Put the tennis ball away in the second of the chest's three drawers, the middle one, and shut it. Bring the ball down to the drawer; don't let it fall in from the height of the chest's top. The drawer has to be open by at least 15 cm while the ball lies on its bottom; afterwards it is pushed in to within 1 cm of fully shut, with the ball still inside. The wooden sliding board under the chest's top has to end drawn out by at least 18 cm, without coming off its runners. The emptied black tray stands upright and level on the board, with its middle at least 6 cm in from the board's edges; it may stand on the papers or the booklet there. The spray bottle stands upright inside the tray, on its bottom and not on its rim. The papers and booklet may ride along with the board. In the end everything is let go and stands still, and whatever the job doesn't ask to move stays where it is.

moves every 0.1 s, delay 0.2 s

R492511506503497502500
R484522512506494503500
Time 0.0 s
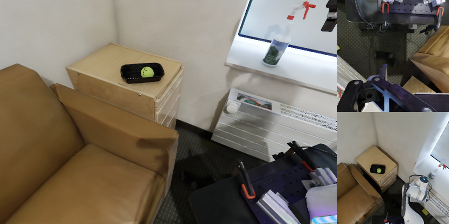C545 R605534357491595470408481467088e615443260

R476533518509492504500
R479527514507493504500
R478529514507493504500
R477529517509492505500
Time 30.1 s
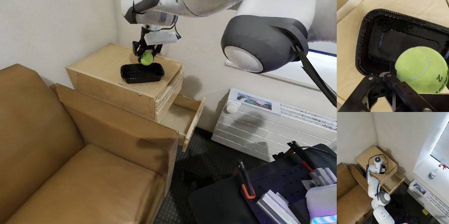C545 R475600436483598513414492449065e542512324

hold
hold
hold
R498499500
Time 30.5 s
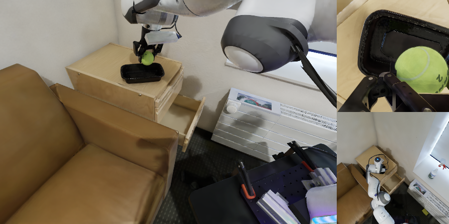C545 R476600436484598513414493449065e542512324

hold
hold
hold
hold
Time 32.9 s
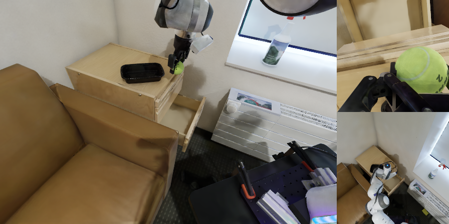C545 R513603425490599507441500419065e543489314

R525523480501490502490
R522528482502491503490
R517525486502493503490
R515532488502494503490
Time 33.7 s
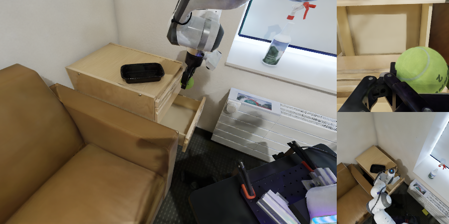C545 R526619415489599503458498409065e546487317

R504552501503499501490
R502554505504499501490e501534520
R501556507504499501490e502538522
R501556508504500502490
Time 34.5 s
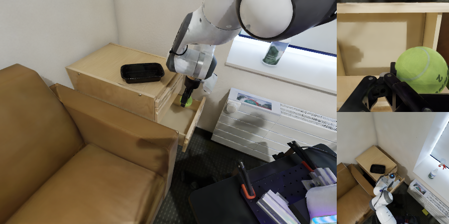C545 R528645413489599502459498409065e545503325

R500541507504500501490
R501544507504499501490
R501546508504500501490
R500551508504500502490
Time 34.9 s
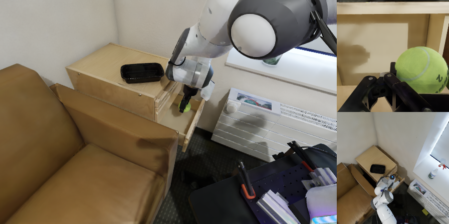C545 R528656413489599502459497409065e546512328

R501542508504500502490
R502545508504500502490
R501547508504500501490
R500551508504500502490
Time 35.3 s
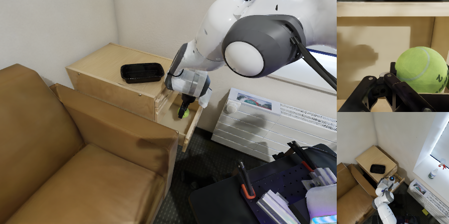C545 R528668413489599502460497408065e547522330

R501542508504501501490e514540508
R501545508504502501490e517544508
R502547508504502501490
R502542508503502501490
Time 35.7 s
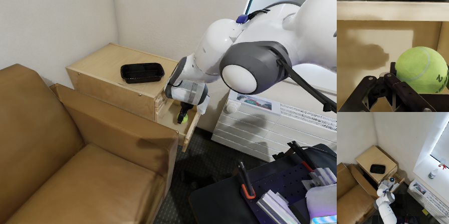C545 R528679413489599502461498408065e549532331

R503544508504501501490
R502546507504501501490
R501544507504501501490
R501542506503501500490
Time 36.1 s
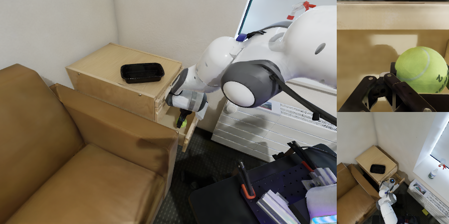C545 R528690413488599502460497408065e553543333

R502534506503501500490
R501526508504501501490
R501517509504502503524
R501510508503502503524
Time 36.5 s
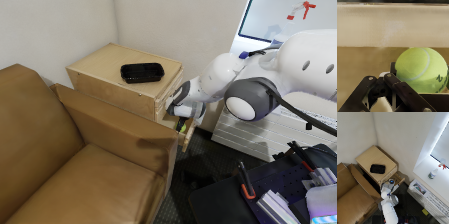C545 R528700413490600502461498408065e559553333

R501506506503502503524
R499505502503501502517
R498507499502501501509
R499507497
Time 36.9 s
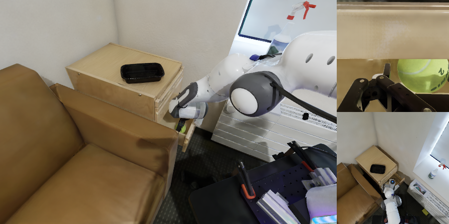C545 R528701416489599503460499408084e564555336

R501507498
R502505499
R502503500
R502502500
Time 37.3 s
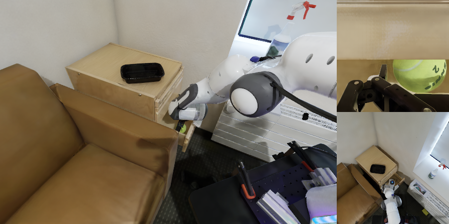C545 R527702415488599505460500408088e565556336

R502502499
R502503497
R502486495
R502468495
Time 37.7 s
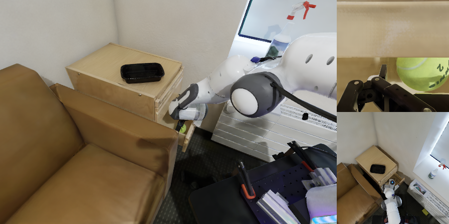C545 R527702416487599506459500409088e565556336

R501448496
R500431497
R500421495
R502417491
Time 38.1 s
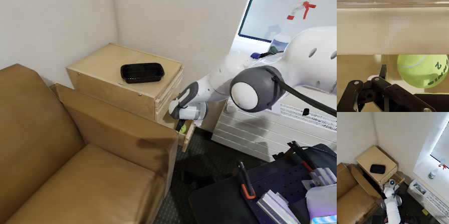C545 R528700416488599507458501409088e564554337

R504417486
R506419483
R507438481
R508456481
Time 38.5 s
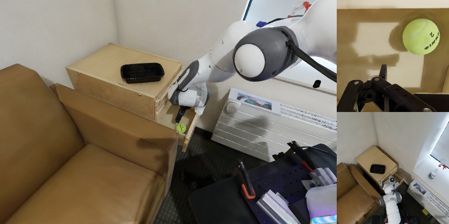C545 R526680420487599507459501409088e561533341

R508473481
R508483484
R506486487
R505486491
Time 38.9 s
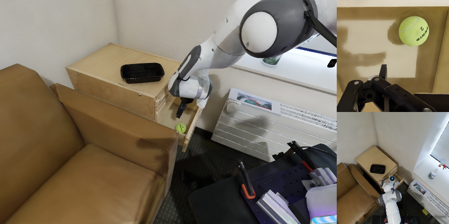C545 R526670418488599506459500409088e560521341

R504486493
R505489494
R506494494
R506500495
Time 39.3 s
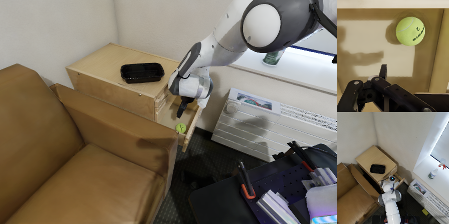C545 R526667416487599506460500409088e559518341

R504503497
R502504499
R500503501
R498502503
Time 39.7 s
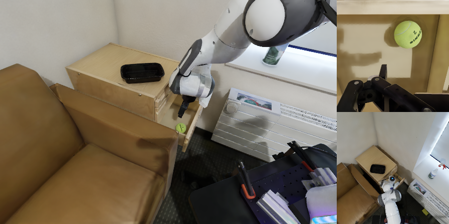C545 R528666415488599505460500409088e559515340

R498502503
R498502503
R498502503
R498502503
R498502503
R498502503
R498502503
R499503502
R500503501
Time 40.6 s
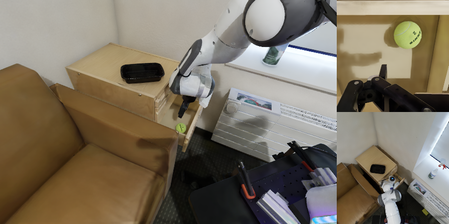C545 R528666415488599505460500409088e559515340

R500503500
hold
hold
hold
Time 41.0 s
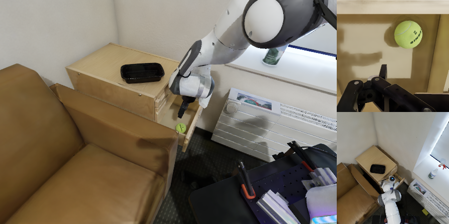C545 R528667415488599505460500408088e559516340

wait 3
R513499491498500500491
R525499482496500500491
R536498473494500501493
R531496475494500501500
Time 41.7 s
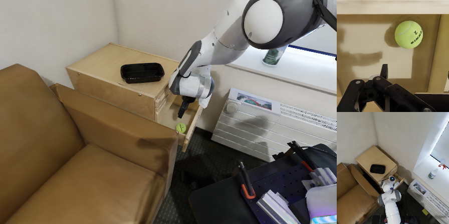C545 R529667415488599505460500409083e559516340

R531491471494499502490
R530487468493499502490
R533486462492499502493
R525486468494499502500
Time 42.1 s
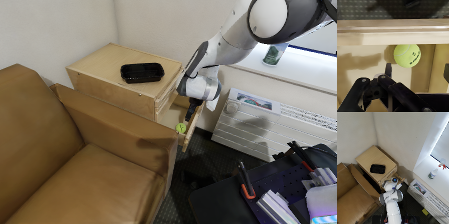C545 R539670410489599500459496409073e563515343

R526487466493499502491
R528489464493499503490
R529490463492499503492e527475507
R527503464493499503500
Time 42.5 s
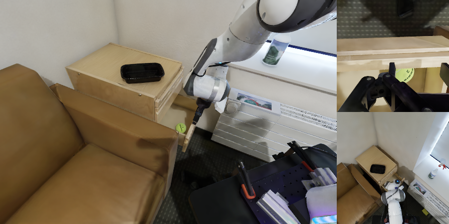C545 R548670404489599495459491409064e567511344

R523514468493499503500
R514514475495498502500
R505524482497498502500
R498534487498498501500
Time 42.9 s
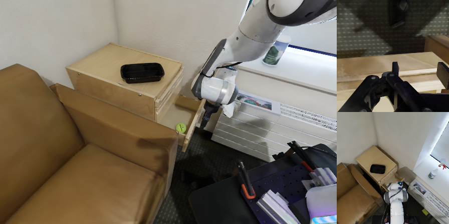C545 R557673397488599489458485410060e572510347

R494542492
R483535501501498502500
R475524509502498503500
R464508517503499504500
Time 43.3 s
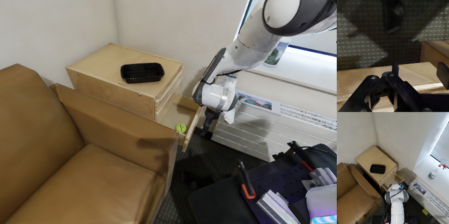C545 R558681392488598486458482411060e574516348

R456495521503499505500
R464491517502500504500
R462493515502501506500
R460497514502502509500
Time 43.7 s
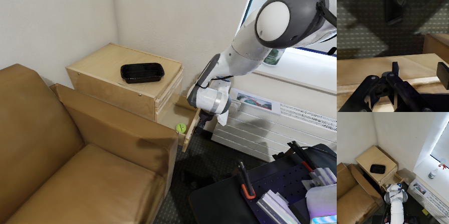C545 R551685395485598488460483410060e572522348

R453498517503503511500
R458498516502502510500
R453498518504502512500
R450498520505502513500e512518504
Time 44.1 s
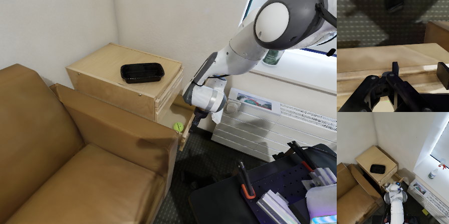C545 R543683399481598491460484410060e572523348

R445497523505503514500
R455497519504502512500
R453497521505502512500
R450497523505502513500
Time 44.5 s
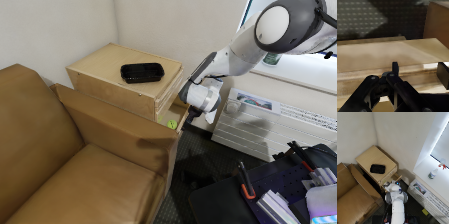C545 R531684404471596495460483410060e574527348

R448497524506502513500
R455497521505502512500
R458497520505502511500
R462497518504502510500
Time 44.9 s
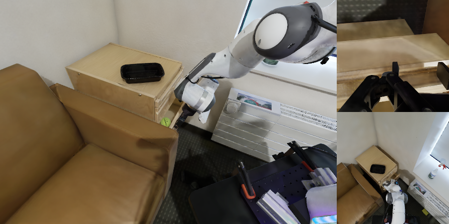C545 R520684408462593499460483410060e575533348

R465496517504502509500
R469496515504502508500
R472496514503502507500
R475496512503501507500
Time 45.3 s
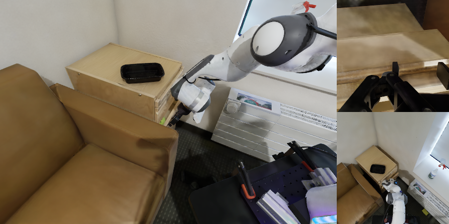C545 R513684412456590502460482410060e575538348

R478496511503501506500
R479496510503501506500
R480495510503501506500
R480495510503501506500
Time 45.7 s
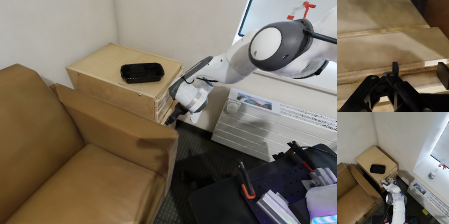C545 R508684414453588504460482410060e575541347

R483495509502501505500
R485495508502501504500
R487495507502500503500
R488494506502500503500
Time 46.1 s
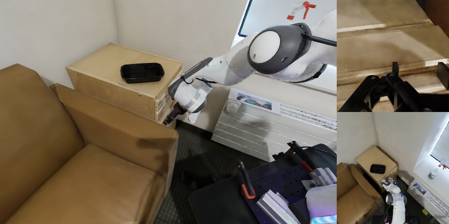C545 R506684415451587505460482410060e575543346

R489494505502500503500
R489494505501500503500
R490494504
R492495503
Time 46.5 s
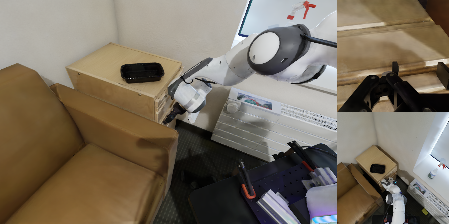C545 R505684415450587505460483410060e575544346

R495496502
R498498501
R498498501
R498498501
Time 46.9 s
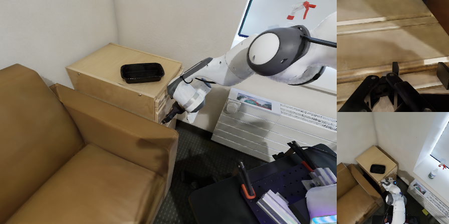C545 R503683416449586506460483410060e575544346

R498498501
R498498501
R498498501
R498498501
R498498501
R498498501
R498498501
R504498498
R511498495
R524494487498499496500
R536491478497498492500
R541491472496497489500
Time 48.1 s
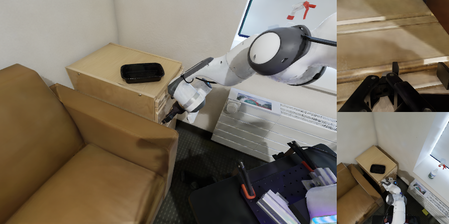C545 R504683416448585506460482410060e576544346

R550483462494496484500
R558477456492496480500
R552462456492497478500
R542448457494498478500
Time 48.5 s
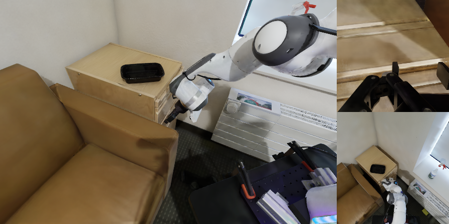C545 R507681414450587505460482410060e577539348

R529434460495499480500
R522426463496500481500
R520423465497500482500
R521422467497501483500
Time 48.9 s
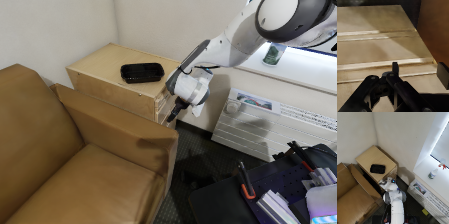C545 R510668406464593500462486409060e568519345

R522425469498502483500
R522428472498502484500
R518437478499502484500
R514445484500503485500
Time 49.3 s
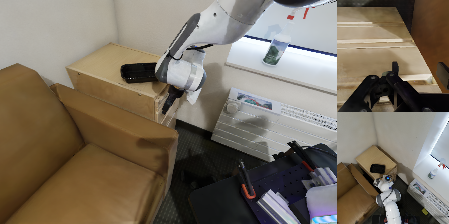C545 R503646401473596500463490408060e558499335

R509455491502504485500
R505462497503504486500
R514476499502504489500
R522487502501504491500
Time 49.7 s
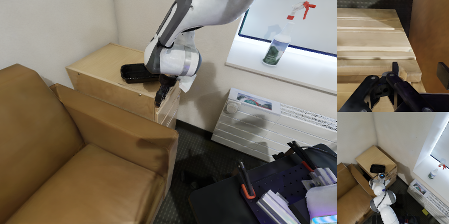C545 R495630397482598502463495407060e551488323

R531495505500504493500
R535498507499504493500
R535499507499504494500
R533499506499504494500
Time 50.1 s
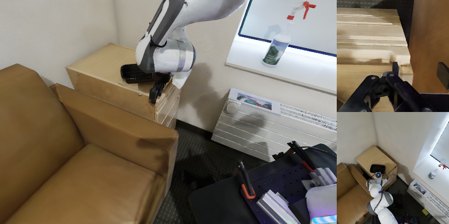C545 R491626395485599504463498407060e548486318

R527498503500504495500
R519498499500502497500
R509497496
R503496495
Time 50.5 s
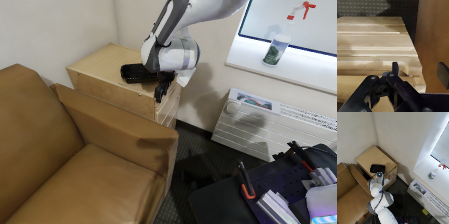C545 R498626398490599504460500408060e549485319

R500496497
R498498498
R497500499
R497501500
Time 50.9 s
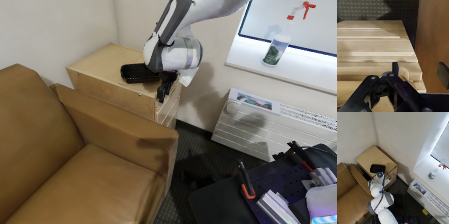C545 R500625397491600504460500409060e549484318

R497502500
R498502501
R499502502
R499502502
